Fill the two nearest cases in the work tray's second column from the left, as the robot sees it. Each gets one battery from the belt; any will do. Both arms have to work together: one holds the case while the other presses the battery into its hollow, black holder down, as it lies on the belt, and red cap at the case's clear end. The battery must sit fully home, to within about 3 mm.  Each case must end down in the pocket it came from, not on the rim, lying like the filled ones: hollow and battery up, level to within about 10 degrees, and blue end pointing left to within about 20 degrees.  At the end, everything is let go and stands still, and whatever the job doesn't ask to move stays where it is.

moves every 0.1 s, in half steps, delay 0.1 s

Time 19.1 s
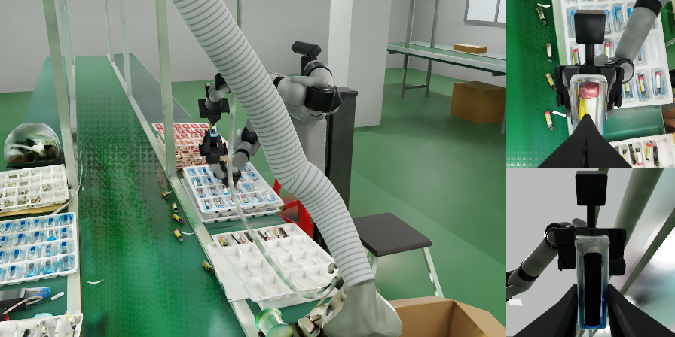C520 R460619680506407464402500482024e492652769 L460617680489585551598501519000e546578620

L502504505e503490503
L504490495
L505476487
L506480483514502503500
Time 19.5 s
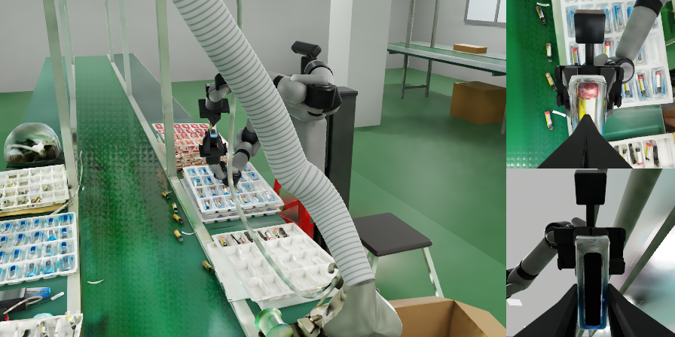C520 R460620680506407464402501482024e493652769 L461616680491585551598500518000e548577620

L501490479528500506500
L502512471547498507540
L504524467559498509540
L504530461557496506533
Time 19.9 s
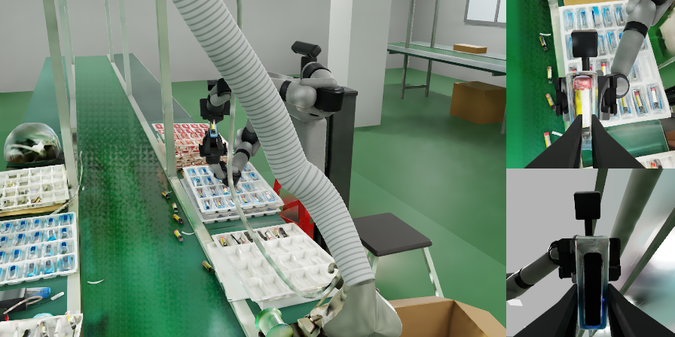C520 R460619680506407464402500482024e492652769 L462615677487565575599502516027e555580617

L503526463551496506513
L500518487532498506500
L499518504515498501500
L496510522
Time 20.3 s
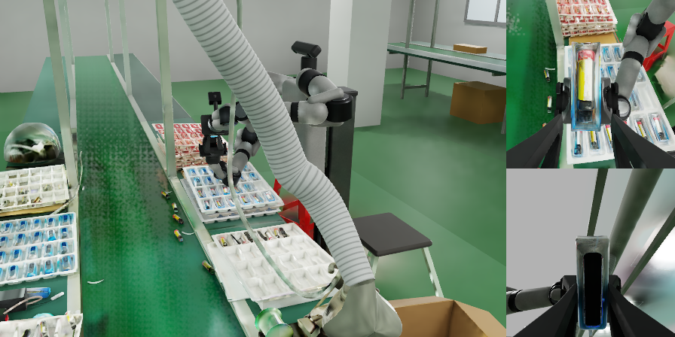C520 R460619680506407464402500482024e492652769 L462619673483545588598500519039e559586616

L496510528
L497510525
L499510515
L498506506
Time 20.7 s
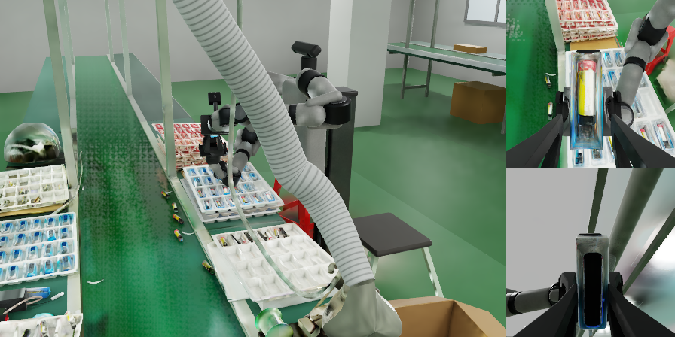C520 R461619680506407464402500482024e492652769 L461619676483544588598501518039e559587615

L499506504
L500506504
L500506504
L501506503
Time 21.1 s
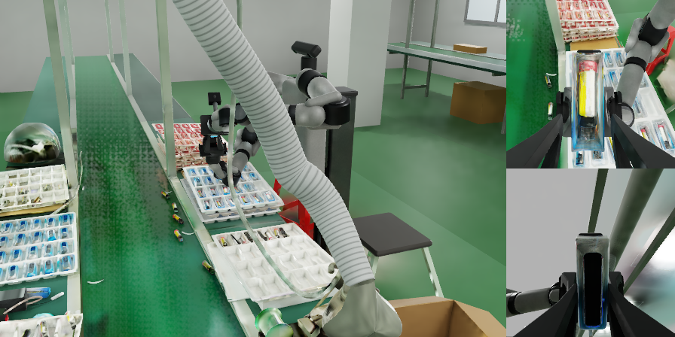C520 R461619680506407464402500482024e492652769 L461620676483544588598501518039e558588615

L499504502
hold
hold
hold
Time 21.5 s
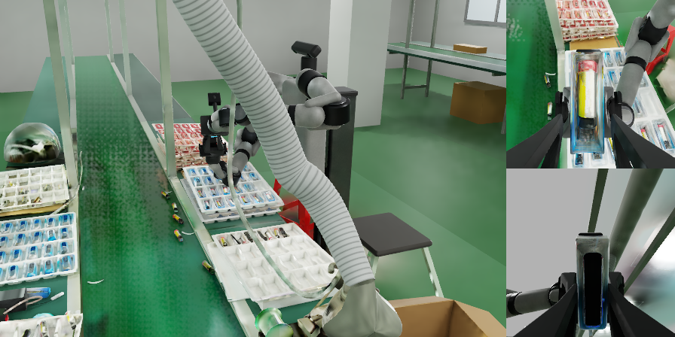C520 R461619680506407464402500482024e492652769 L461620677483544588598501518039e558588615

hold
L500500500500500500460
L500500500500500500460
L500500500500500500473
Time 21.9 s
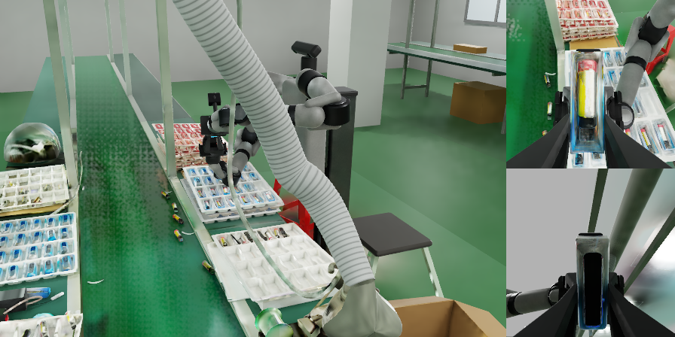C520 R460619680506407464402500482024e492652769 L461620677484544588598501518025e558588615

L500500500500500500476
L500500500500500500476
L500500500500500500476
R500500500500500500514
R500500500500500500512
R500500500500500500511
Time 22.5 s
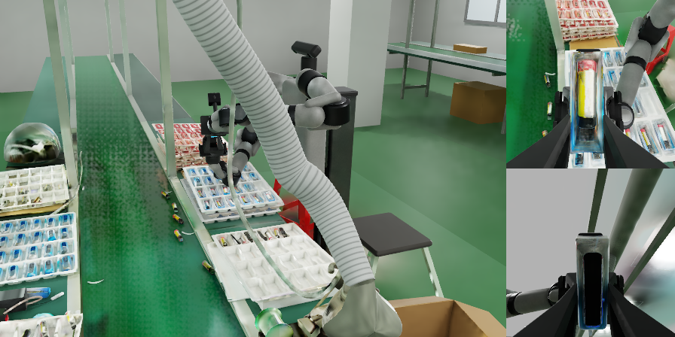C520 R460619680506407464402500482033e492652769 L461620677484544588598501518025e558588615

hold
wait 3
R499504502 L501496498
R499506504 L501492496
R499514508502500501500 L500484494
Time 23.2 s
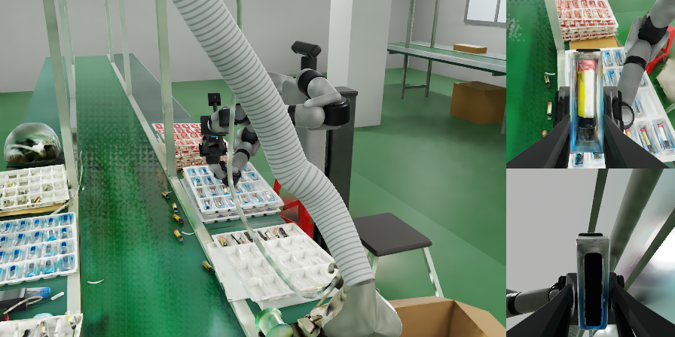C520 R461619680507407464402500482034e492652770 L461620677484544588598501518025e558588615

R497522509504500500500 L501478492
R495534526525502503500 L502482494
R495544541543502505500 L500488494
R497558559567502510500 L505504504498498499490
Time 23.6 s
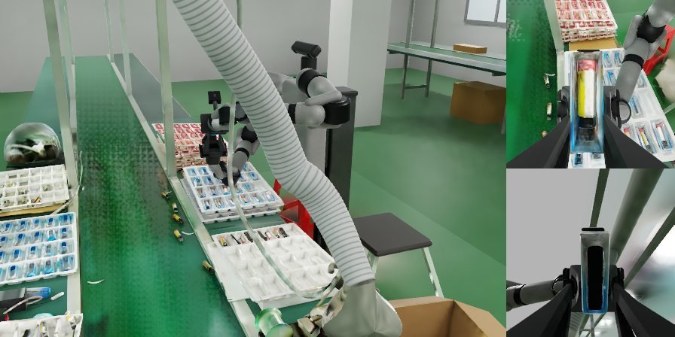C520 R461624684509413452402500481034e491645778 L461619677484544588598500518025e559587615

R497562571578502514500 L508514514494498498490
R493566583586502515500 L517546540488498498490
R490566584588502516500e511338613 L526574563482496496490
R494562585587502518500e530342592 L541592579479496494490
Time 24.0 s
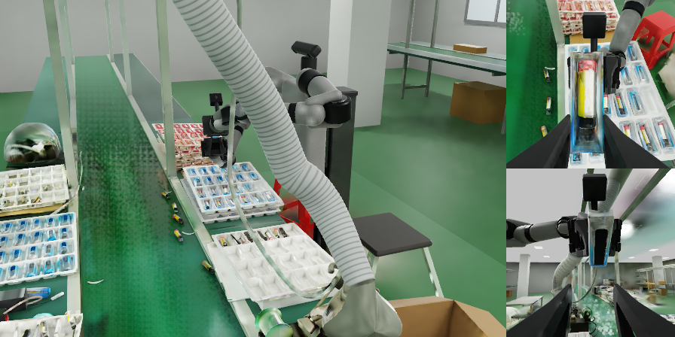C520 R462638699518459411402501480034e489616802 L465629684482554583598500521025e558588616

R493566587585502517500 L546594583479496494490
R491564588585504517500 L553596586479498494490
R493562587586504515500 L558594586479498494490
R492558589585502517500 L566592587478496496490
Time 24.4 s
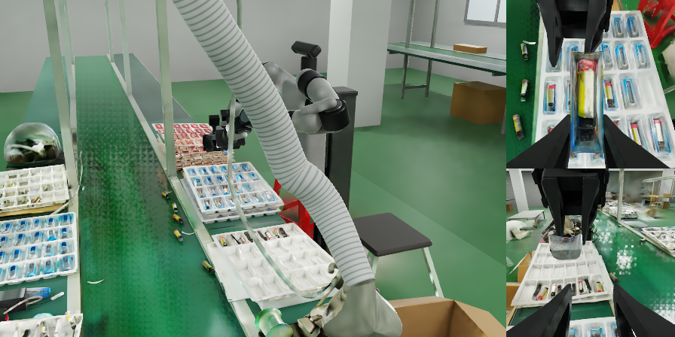C520 R462652714520519404402502480034e497590812 L476650700482568571597499525025e555596616

R492556591583502518500 L570592588480496497490
R491556586581502517500 L578590589481498495490e450554520
R494554583578504514500 L580590588480498497490e436564527
R495538564559502514500 L578582583479498499490
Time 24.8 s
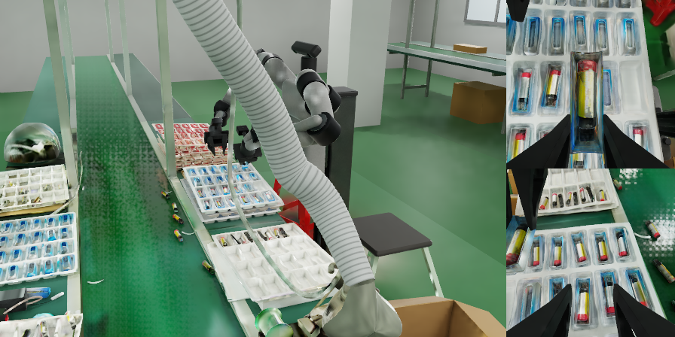C520 R462662729516565425402503481034e504576814 L491668715484578561596498528025e548607620

R497528548543502510500 L577580580479498499490
R497516526524502505500 L567568568488498498490
R498506512510502502500 L551554553494500498490e470568540
R500502506 L521538523e483530522
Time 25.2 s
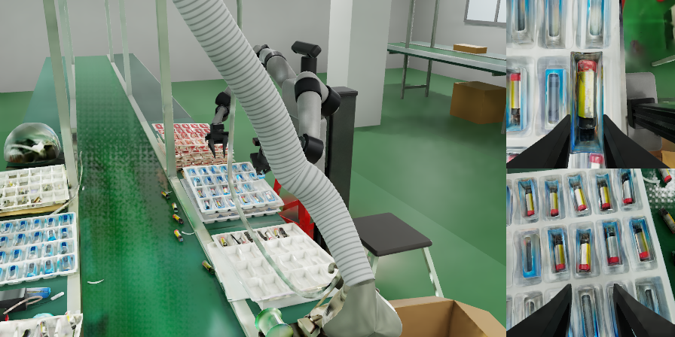C520 R461666735513579440402502482034e507573814 L504682726484584551595500530025e539622627

R500502504 L505528510
R500502504 L502514507
R500502506 L504512508
R500502504 L502502507
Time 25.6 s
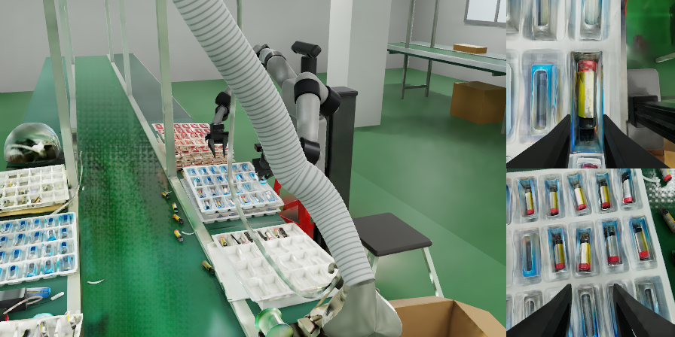C520 R462666735513579440402502482034e507573814 L505687727484585550595500530025e538625628

L502500507
L502498507
L502498507
L502498507
L502498505
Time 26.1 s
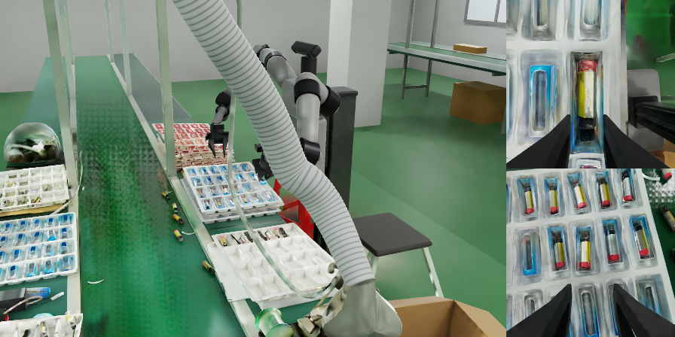C520 R461666735512579440402502482034e507572814 L505687727484585550595500530025e538625629

L500500504
hold
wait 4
L500502500
L497510501
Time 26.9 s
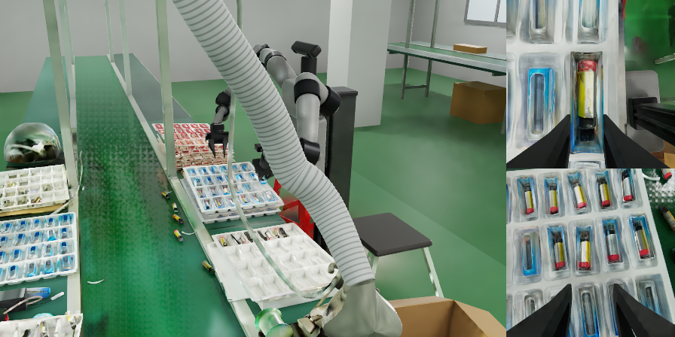C520 R462666735512579440402502482034e507572814 L505687728484585551595500530025e538626629

L498518499498502499490
L500526500
L502528501
L502532501
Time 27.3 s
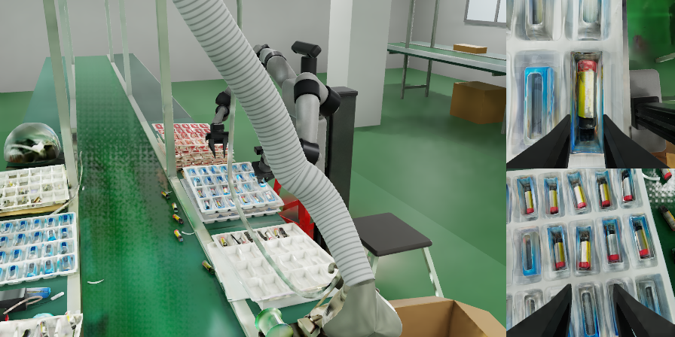C520 R462666735512579440402502482034e507572814 L504692727484585550596500529025e538627630

L502530501
L502520501
L502512501
L502504501
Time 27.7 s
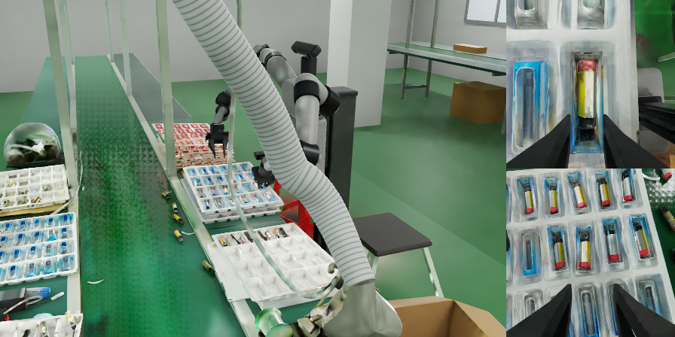C520 R462666735512579440402502482034e507572814 L504696728484585550596500529025e538628630

hold
hold
hold
L502500501500500500514
L503502499500500500508
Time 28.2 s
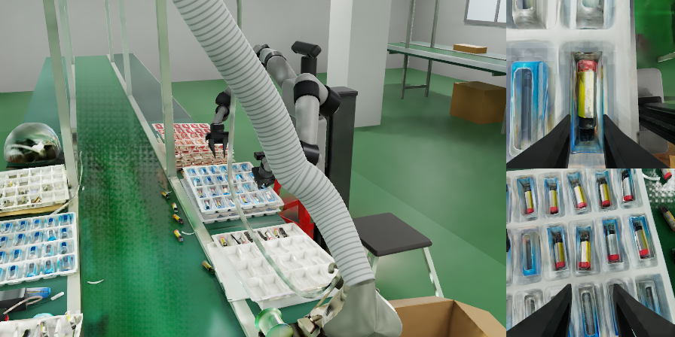C520 R462666735512579440402502482034e507572814 L504696728485585550596500529025e538628630

L500500500500500500507
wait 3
L501492498
L501484498
L498458499
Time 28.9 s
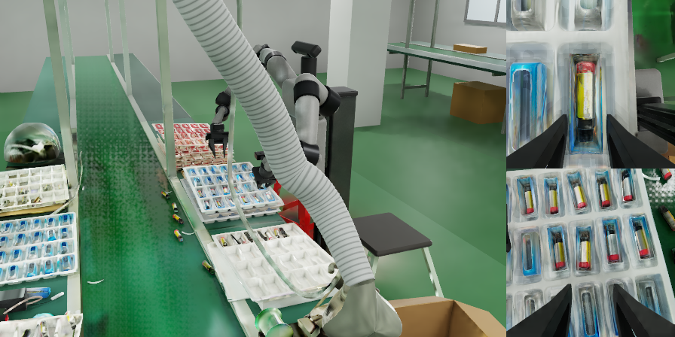C520 R462666735512579440402502482034e507572814 L505694729485585551596500529032e538627630

L500440496
L484446486
L470470472494498500500
L441494440486496497500
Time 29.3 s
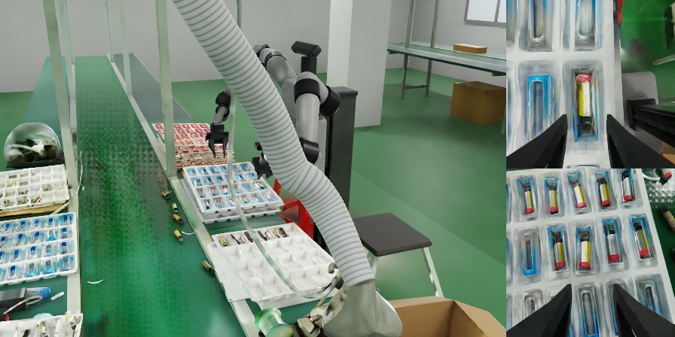C520 R462666735512579440402502482034e507572814 L503685727485585550596499529032e536623628

L420498423482494496500
L397504399477492498500
L394504394476492495500e471430491
L392502394476492495495e468434499
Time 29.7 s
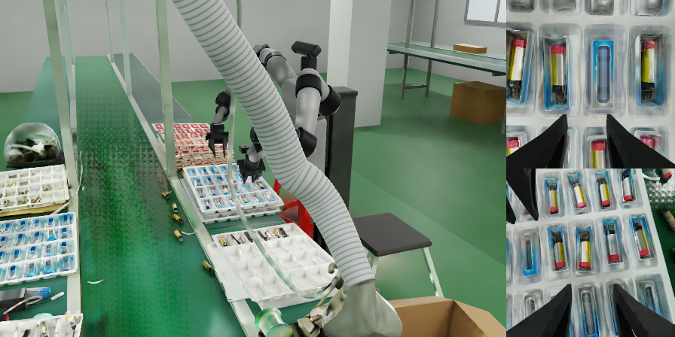C520 R462666735512579440402502482034e507572814 L486686710487592538595500532032e533614627

L385496395478494496495
R511506498506498502500 L388492407480496497500
R524514494509498503500 L384494403477494498500
R563530481523492507500 L386494406477494498500
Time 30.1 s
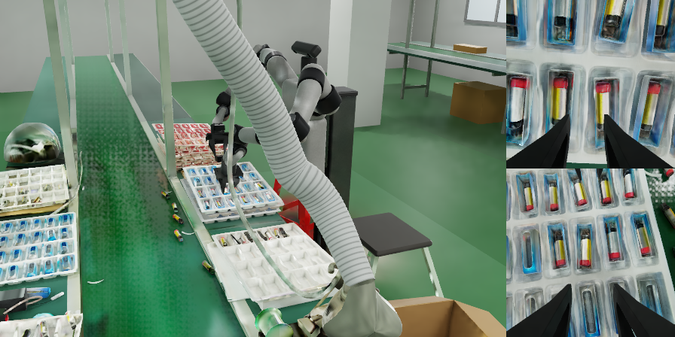C520 R464667735512581443402501482034e506573814 L465687688491597522593500537027e526604628

R591546474538488512500 L385492408479496499500e455482528
R613550459543484512500 L384492410479496499500e454490532
R610550456542482514500 L388494411480494497500
R588546465531484509500e411560447 L400510420482496497500
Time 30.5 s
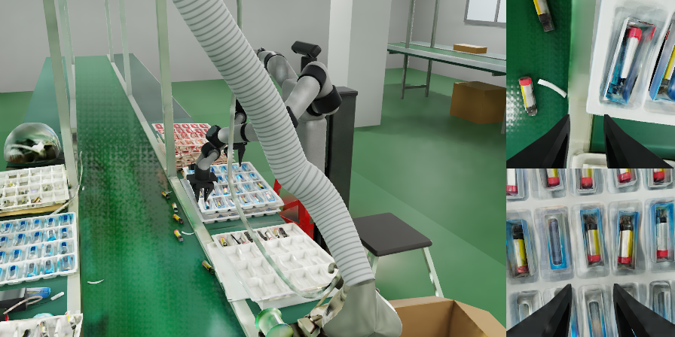C520 R483679732506596473403500476034e500579811 L443688668493600507591503541027e517601635

R565540464519486505500e415556441 L403520429484498498500
R517532478510492508500 L433542456488498498500
R507534488503496503500 L458556480494498500500
R509534499 L485564507
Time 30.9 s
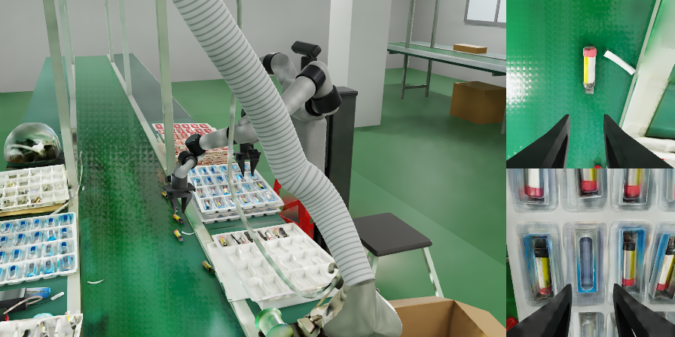C520 R491685727504598481405498470034e489588803 L428694655494600496590507543027e509604643

R506534500e482510480 L495562509
R505522498e484498479 L494536504
R500510494 L493516506
R495500492 L493502506
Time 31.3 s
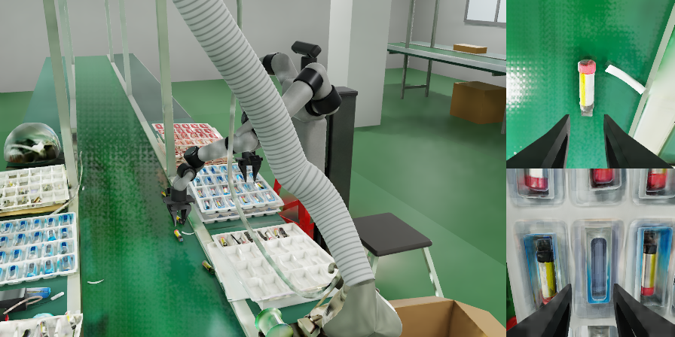C520 R492690728505598482405499470034e487590801 L429704656496600497590505543027e507609647

R498502495 L490496503
R498502495 L493496502
R500502496 L493496502
L494496500
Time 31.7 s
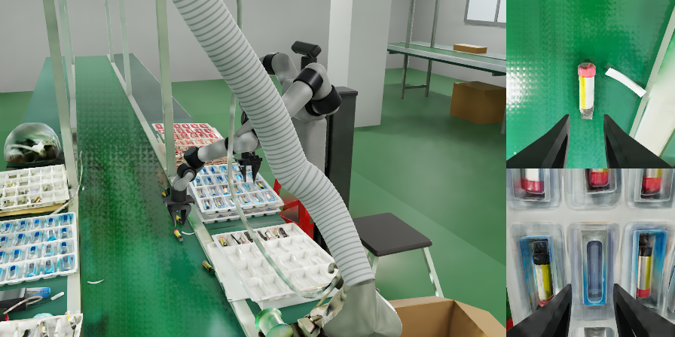C520 R492690728505598482405499469034e486590801 L429703656495600497590506543027e506610647

L496496500
hold
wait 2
L498502499
R500502496
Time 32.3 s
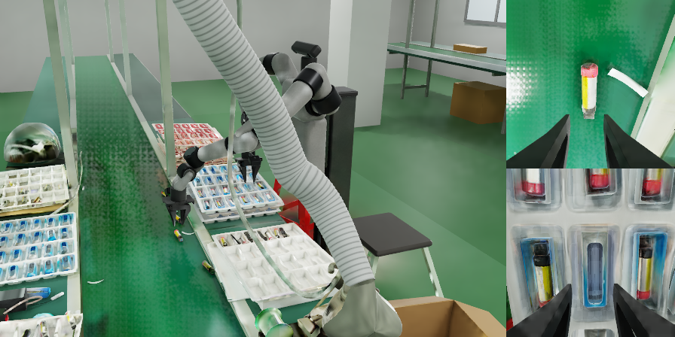C520 R492690727505598482405499469034e486590801 L428703656494600497590507543027e506610647

R500506494 L498510499
R500512494 L500518500501502498500
R503518499e485502482 L502530501
R501522503e486502480 L503536503
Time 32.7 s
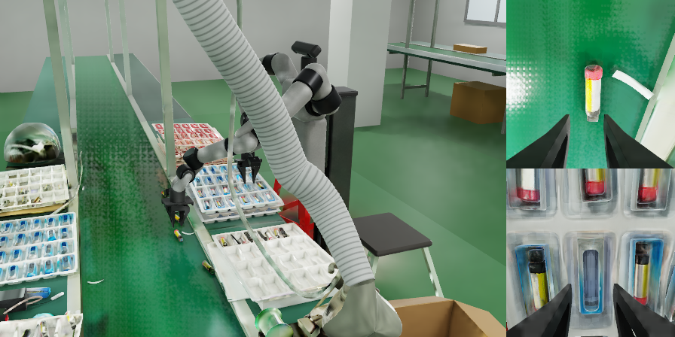C520 R491692726505598481405499470034e484591799 L427706655494600497591507542027e506612649

R502520501 L505542504
R502518501 L503544503
R507514503501500498492 L503536503
R509508503501500498492 L502526505
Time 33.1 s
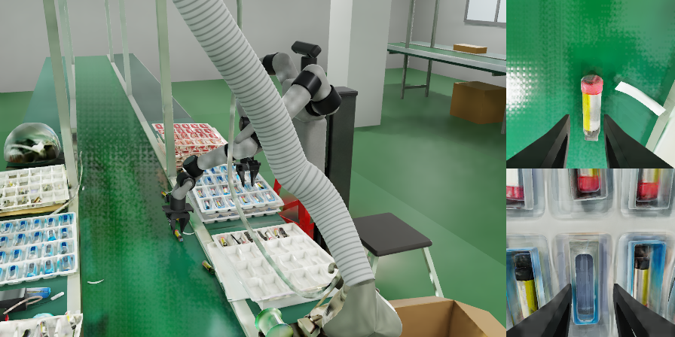C520 R491695726504598481405498470029e483592797 L428713655494600497591506542027e505615651

R507510503501500498495 L500514504
R506514502e492500488 L501506503
R506514502e492500486
R506508502
